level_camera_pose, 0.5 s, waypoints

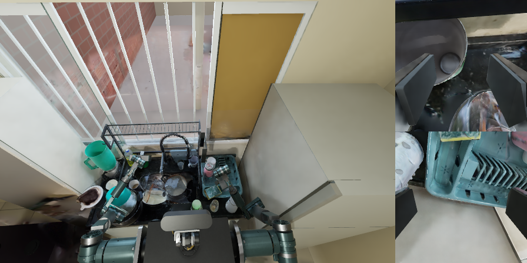R 201 1152 495, 30 92 23, -39 -11 92, 80. L -446 1204 727, -7 85 52, 100 7 1, 44. Camera 1544, 1 76 65, 100 -1 0
R550788374530592523461489592080 L389801432493585552600507501044

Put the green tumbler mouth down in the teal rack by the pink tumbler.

R550788374530593523461489592080 L388805437494585552600507500036
